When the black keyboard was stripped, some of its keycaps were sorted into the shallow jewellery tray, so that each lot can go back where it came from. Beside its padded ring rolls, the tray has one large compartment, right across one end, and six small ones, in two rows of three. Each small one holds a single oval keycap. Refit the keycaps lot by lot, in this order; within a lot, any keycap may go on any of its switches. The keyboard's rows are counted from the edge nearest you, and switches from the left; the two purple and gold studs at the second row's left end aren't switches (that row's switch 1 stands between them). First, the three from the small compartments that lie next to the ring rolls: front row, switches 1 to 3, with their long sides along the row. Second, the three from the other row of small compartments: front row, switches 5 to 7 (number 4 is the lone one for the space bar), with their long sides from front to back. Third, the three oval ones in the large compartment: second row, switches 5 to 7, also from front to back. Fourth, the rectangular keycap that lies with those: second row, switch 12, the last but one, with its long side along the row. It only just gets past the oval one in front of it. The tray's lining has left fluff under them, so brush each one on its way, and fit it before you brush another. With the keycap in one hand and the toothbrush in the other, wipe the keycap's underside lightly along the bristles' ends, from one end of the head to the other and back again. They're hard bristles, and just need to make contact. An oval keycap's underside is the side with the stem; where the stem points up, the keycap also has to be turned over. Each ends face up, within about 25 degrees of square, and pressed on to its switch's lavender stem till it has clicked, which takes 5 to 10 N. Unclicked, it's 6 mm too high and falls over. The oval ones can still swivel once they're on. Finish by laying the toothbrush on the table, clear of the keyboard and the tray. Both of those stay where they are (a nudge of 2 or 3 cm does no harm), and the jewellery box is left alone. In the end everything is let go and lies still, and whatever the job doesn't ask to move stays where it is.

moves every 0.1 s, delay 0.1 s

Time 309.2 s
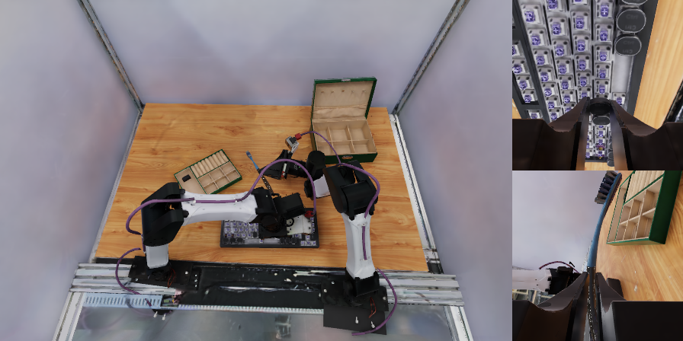C559 R502715379403497522504595532008 L508728325519598505500505400019

L499498499
L499498499
L499498499
L499498499
L499498499
L499498499
L499499499
L499498500
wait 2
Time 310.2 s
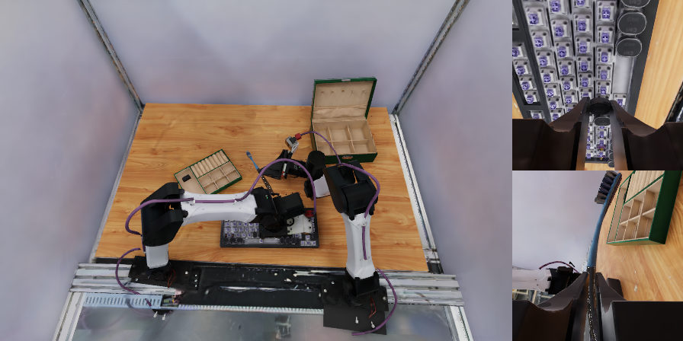C559 R502715379403497522504595532008 L508727326520598506500506400019

hold
L498502499
L498502500
L497508499499499503490
L496514498498499505490
L496517497498500505490
L497520498499500504490
L493527497498500507490
L489534496497499509490
L486538496497499512490
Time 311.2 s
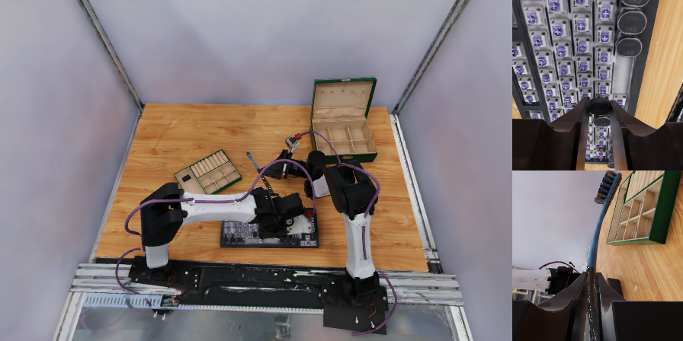C559 R502715379403497522504595532008 L508729325520598506500506400019

L482540495497499513490
L479539495497499514490
L474543494496499516490
L474543494496499516490
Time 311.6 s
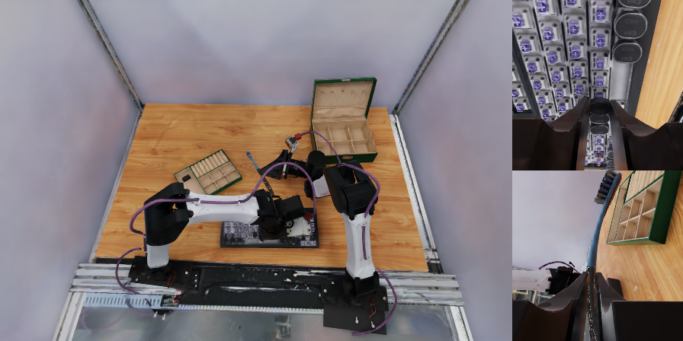C559 R502715379403497522504595532008 L508732325518598504500504400019

L475538493496500515490
L483526495497500510490
L492514497498500506490
L495508498499499504490
L499501499500500501490
L499502500
L499502500
L499502500
L499502499
L499503500
L499502500
L499502500
L499502499
L499502499
L499502500
L499502500
L499502500
L499502499
L499500500500499501514
L499497500500499501510
L499495500500500501510
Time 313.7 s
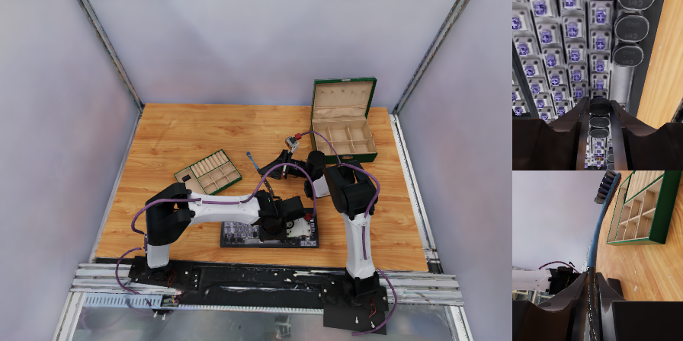C559 R502715379403497522504595532008 L507732325517598504500504400025

L501492500
L498479503500497500500
L495466506500495500500
L484468514500487499511
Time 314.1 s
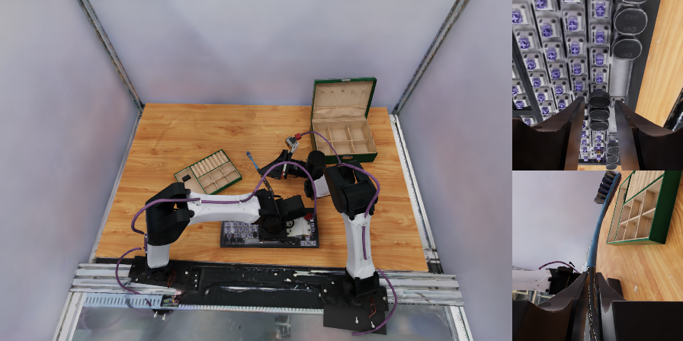C559 R502715379403497522504595532008 L507730325515599504500504400030

L474474520501479498511
L463483527501473498508
L458490530501470498500
L458496528501470499500
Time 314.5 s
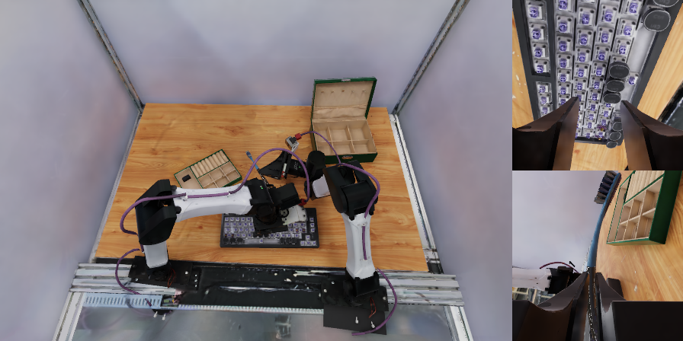C559 R502715379403497522504595532008 L501723330516599507517504402040

L461498527501470498500
L463498527501470497500
L465497528502470497500
L466497529503470496500
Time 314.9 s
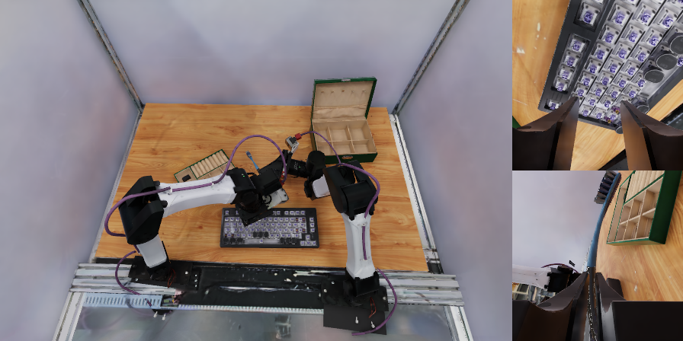C559 R502715379403497522504595532008 L489723338512599510544504410040

L467497529503470496500
L466498528503470496500
L467498529503470496500
L467498529504470496500
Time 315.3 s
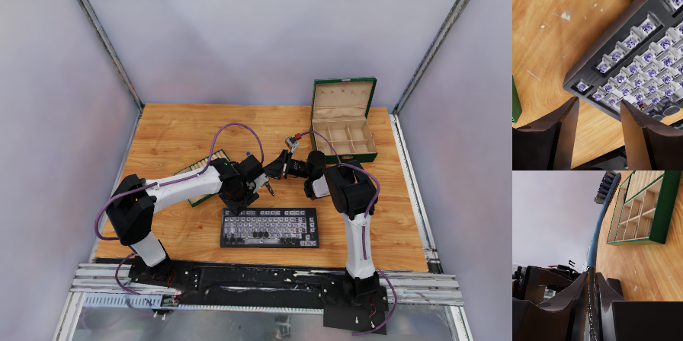C559 R502715379403497522504595532008 L478723346509599514568504427040

L467499529504470496500
L466499529504471496500
L466499529504471497500
L466499529504471497500
